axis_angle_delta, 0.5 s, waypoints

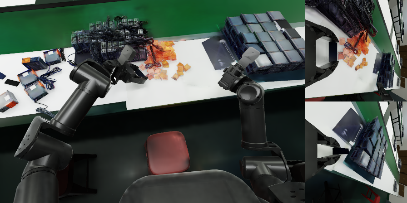R 536 -457 52, 43 -58 -69, -80 -60 0, 28. L 628 5 34, 35 -63 -70, -87 -49 0, 72. Camera 140 24 734, 42 -6 -91, -15 -99 0

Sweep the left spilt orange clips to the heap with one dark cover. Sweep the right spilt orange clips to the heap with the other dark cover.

right position: 0.0 0.0 0.0; gripper: 2.3
left position: 0.2 19.8 -0.6; rotation: -0.91 -0.13 0.39 6.9; gripper: 6.8
